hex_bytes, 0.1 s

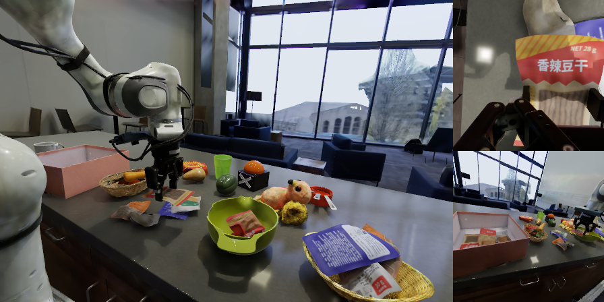R -160 273 582, 0 100 -1, 37 1 93, 62. Camera 382, 1 23 97, 100 -4 0

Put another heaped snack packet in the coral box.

8A48327A78098147954EB
